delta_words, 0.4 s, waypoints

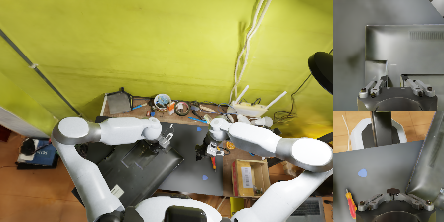R 173 1128 232, -24 94 -25, -94 -16 31, 0. L -28 1202 298, 11 99 -11, -66 -1 -75, 28. Camera 1252, 1 91 42, 100 -1 0

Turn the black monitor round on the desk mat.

R right 4 up 1 away 4 tipaway 1 ccw 1 L right 7 up 4 cw 1 tipright 1 open 22
